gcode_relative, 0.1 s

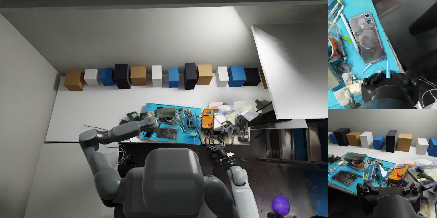R 295 -324 206, 79 24 -57, 28 -96 -2, 89. L 369 84 55, 1 0 -100, -88 47 -1, 13. Camera 26 -20 1382, 39 0 -92, -2 -100 -1

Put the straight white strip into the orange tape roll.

T2 G91 G1 X-0.5 Y-1.0 Z-2.6 A-0.1 B0.1 C0.0 S12.4
